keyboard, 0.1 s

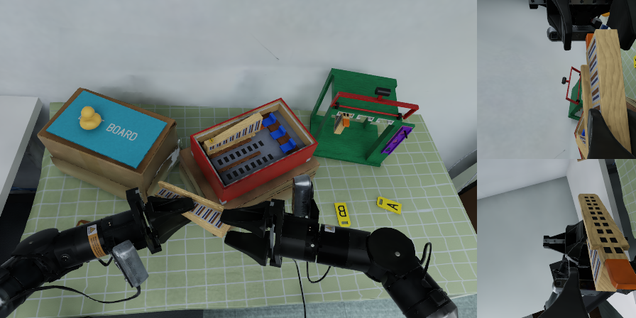R 33 490 165, -95 22 22, 15 94 -31, 50. L -39 515 202, 93 -4 35, 15 94 -30, 18. Camera 849, 8 86 51, 100 -9 0

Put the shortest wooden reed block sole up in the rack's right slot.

R> a4 f1 w1 L> x15
